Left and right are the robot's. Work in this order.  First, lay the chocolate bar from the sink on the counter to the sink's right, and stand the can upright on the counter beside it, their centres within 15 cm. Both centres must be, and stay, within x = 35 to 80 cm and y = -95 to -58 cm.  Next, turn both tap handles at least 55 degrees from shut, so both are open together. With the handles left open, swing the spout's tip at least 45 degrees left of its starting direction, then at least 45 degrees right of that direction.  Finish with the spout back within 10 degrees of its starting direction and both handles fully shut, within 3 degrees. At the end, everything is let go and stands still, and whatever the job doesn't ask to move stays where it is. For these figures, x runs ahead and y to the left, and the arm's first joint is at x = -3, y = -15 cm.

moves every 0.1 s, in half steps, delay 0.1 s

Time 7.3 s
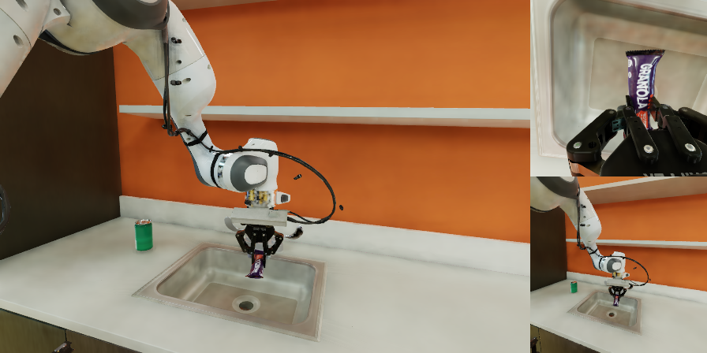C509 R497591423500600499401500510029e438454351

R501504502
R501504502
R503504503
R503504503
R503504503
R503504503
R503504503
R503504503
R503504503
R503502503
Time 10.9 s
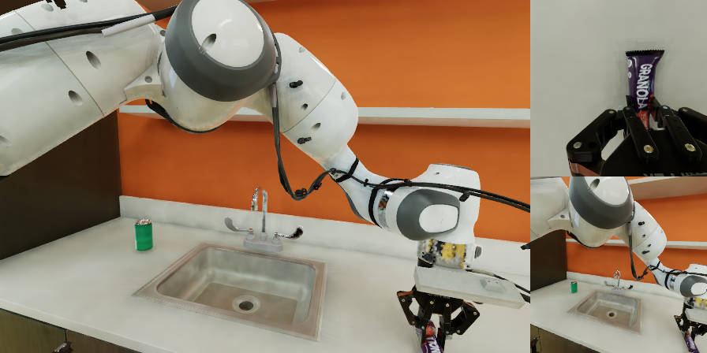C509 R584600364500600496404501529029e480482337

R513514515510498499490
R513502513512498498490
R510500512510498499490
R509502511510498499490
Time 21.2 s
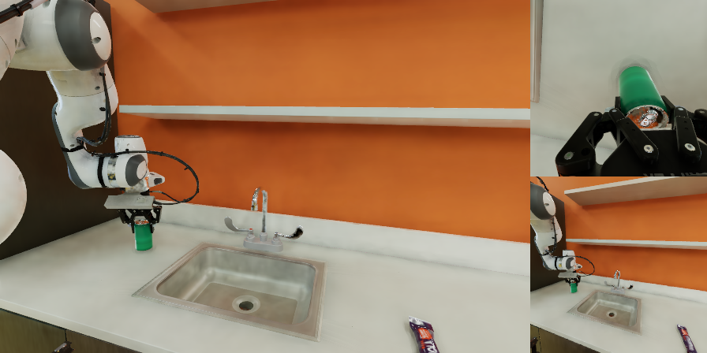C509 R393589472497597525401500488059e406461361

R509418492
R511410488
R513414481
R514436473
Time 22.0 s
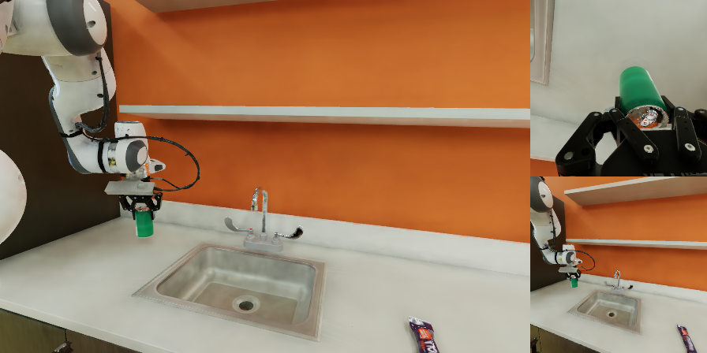C509 R393578475496596527401500488059e407456357

R508482472
R508480475
R506482482
R504488489
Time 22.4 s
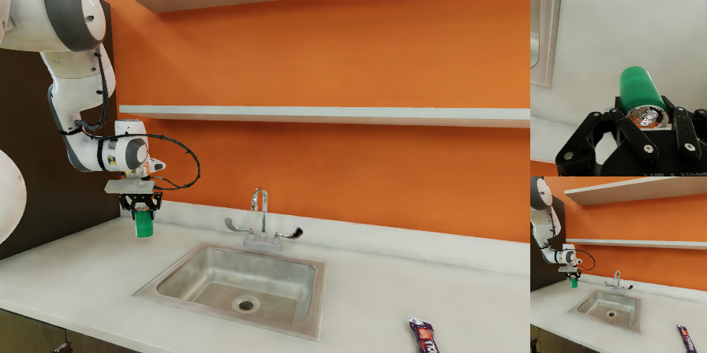C509 R394576472497597525401500487059e407455356

R502496496
hold
R500506503
R498506504
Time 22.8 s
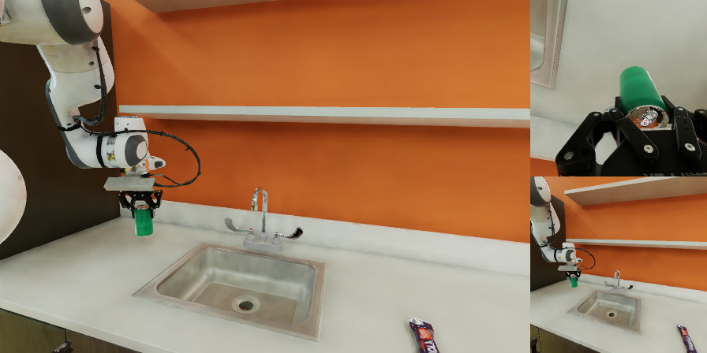C509 R395575470497597525401500487059e407453354

R498504507
R498504507
R498504507
R498504507
R498504507
R498504507
R498504507
R499502508
R499500508
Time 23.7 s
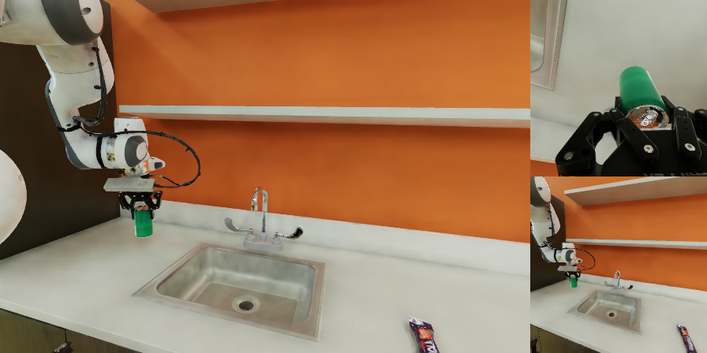C509 R395576470497597524401500487058e407453354

R499498508
R499498508
R500500506
hold
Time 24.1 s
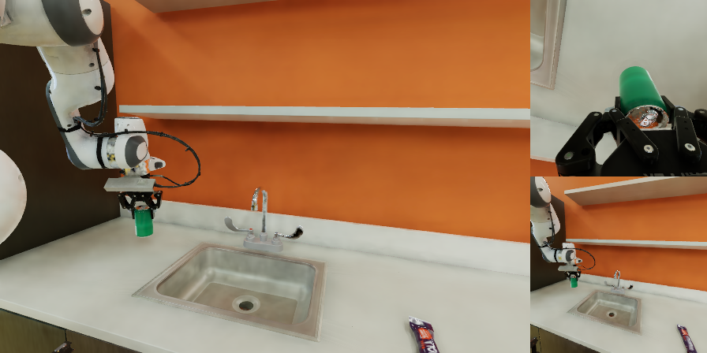C509 R395576471497597525401500487058e407454355

hold
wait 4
R518500487501506502490
R536500478500508500490
R563500460500514500490
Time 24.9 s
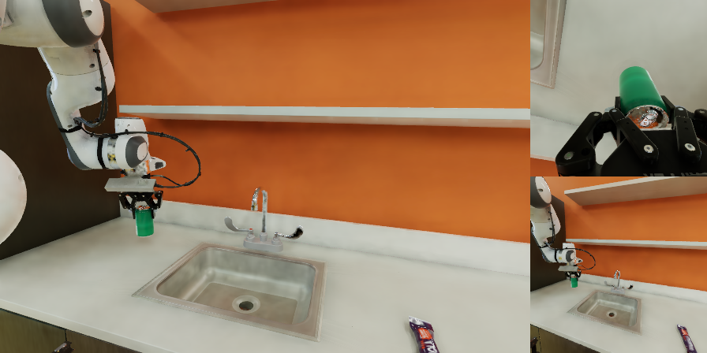C509 R396576472498597525401501488058e408454355

R582498442498518501490
R608494420500526503490
R625488403500530506490
R639484389500534506490
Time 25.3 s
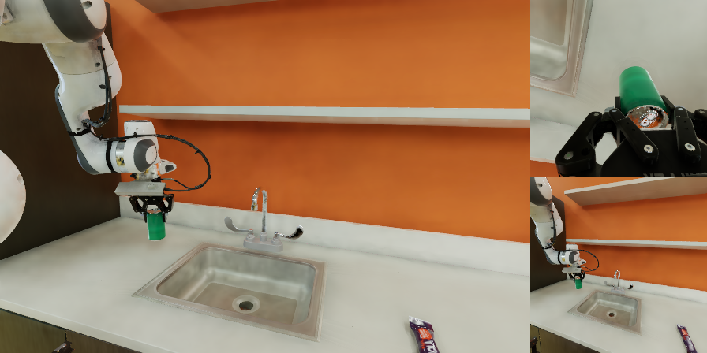C509 R411578467502597526400502497058e411452353

R645482381500536506490
R647482377500536506490
R641482376500536506490
R639482376501536504490
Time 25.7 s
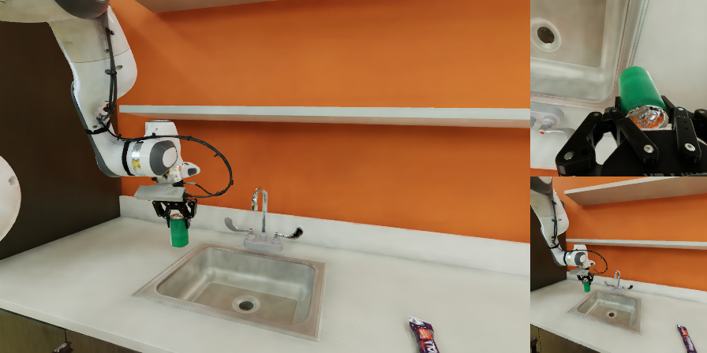C509 R437577454506597525401503514058e417446346

R637484380502536506490
R635484381502536506490
R635486384502534506490
R635486387502532506490
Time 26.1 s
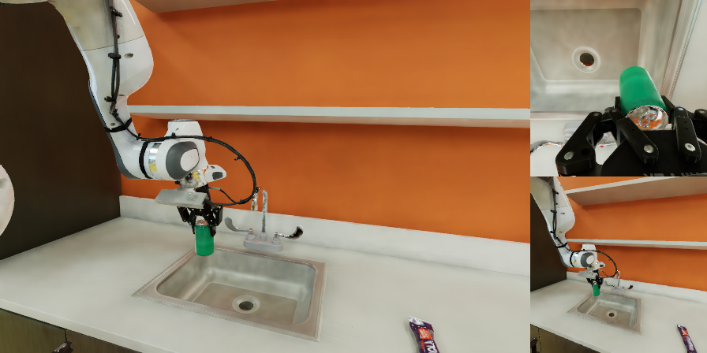C509 R458577441510597524405502531058e422443341

R635486390501532504490
R634486393503530503490
R633488394503530503490
R633488397504530505490
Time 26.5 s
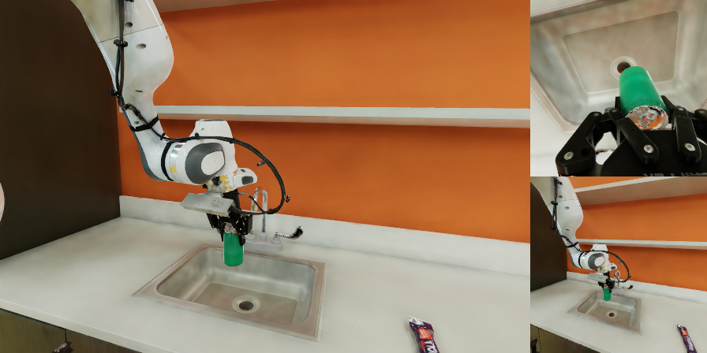C509 R482577426514597522412502547058e428441337

R633490397504532505490
R634490401504532505490
R635490403503532503490
R637490408503530503490
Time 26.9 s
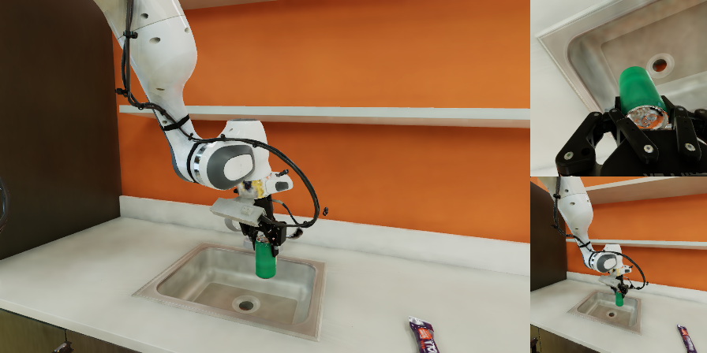C509 R505576411518596520421502561058e434441334

R640494414503530503490
R642500417501530504490
R645504418500530506490
R648506421501532507490
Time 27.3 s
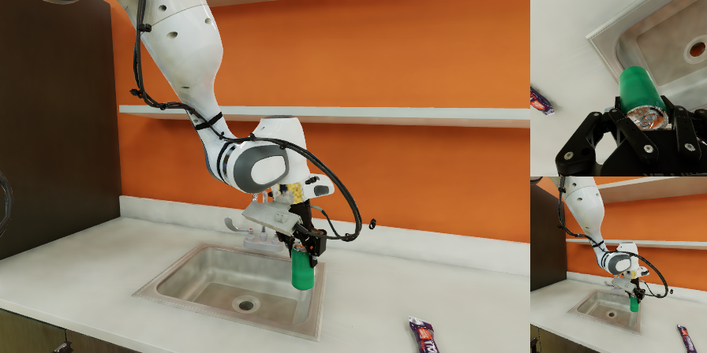C509 R531574395523596517434502575058e441443333

R649508422501532507490
R644512426501530507490
R638516431501528507490
R611536446501522507490
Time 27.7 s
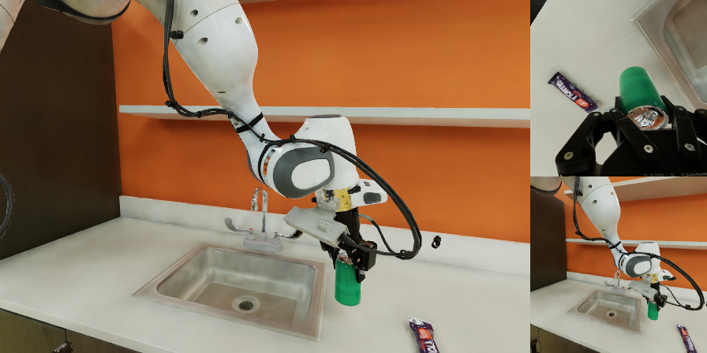C509 R551574383525596514446502584058e448447334

R589556460501518507490
R553570482501510507490
R524576498502506506490
R506566510504502507490
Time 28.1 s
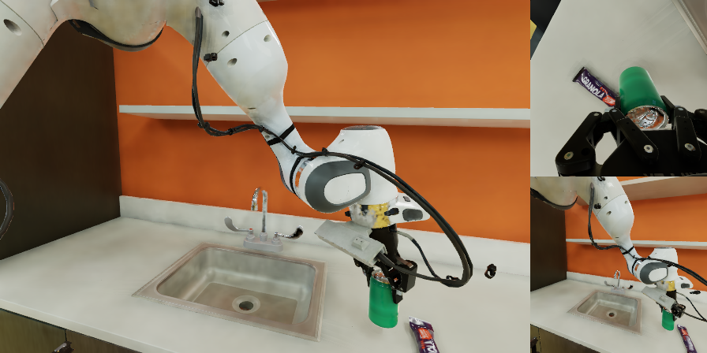C509 R565582375525596510454503589058e457454337

R500554513504500505490
R502530512505500503490
R504514507507500502490
R502504506507500502490
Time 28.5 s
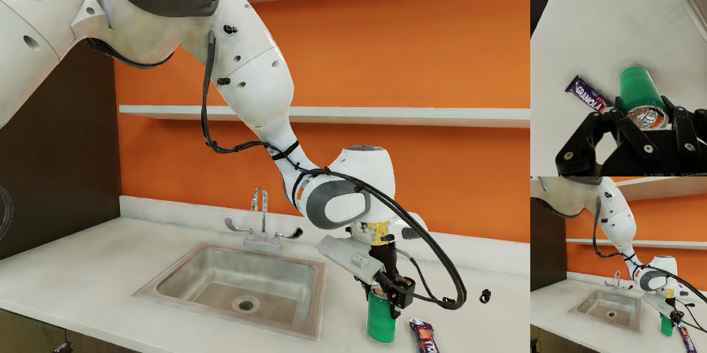C509 R565588376524597510454503589058e460458340

R501500504507500502490
hold
R497502503
R497502503504500502529
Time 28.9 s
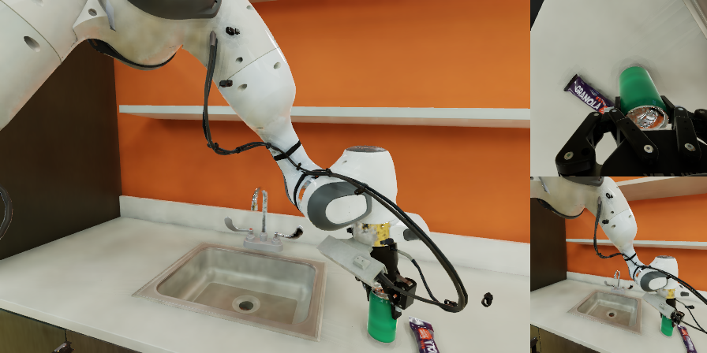C509 R565588376524596511454501589058e461459340

R497500500501500502529
R497498500500500500529
R496500501500500500522
R492502499500500500513
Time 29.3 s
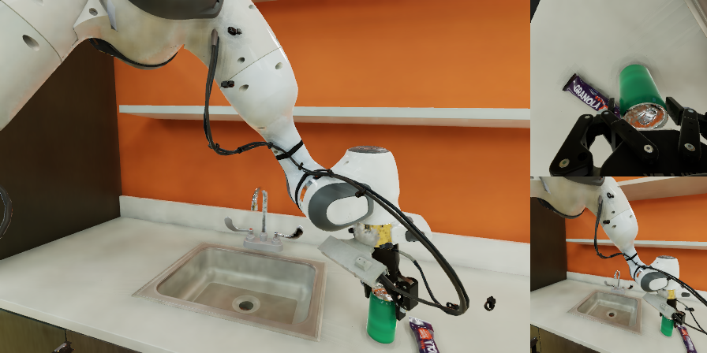C509 R566588376524596512454500589079e461459339

R493502498
R492502496
R493502495
R493502495
R493502495
R495500497
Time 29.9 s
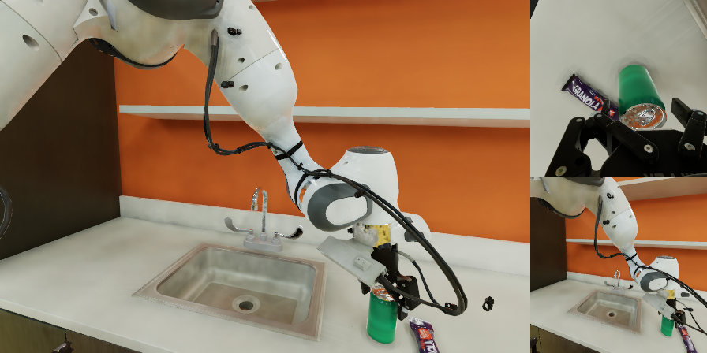C509 R566588377524596512454500589087e461459339

R496500498
hold
R498496501
hold
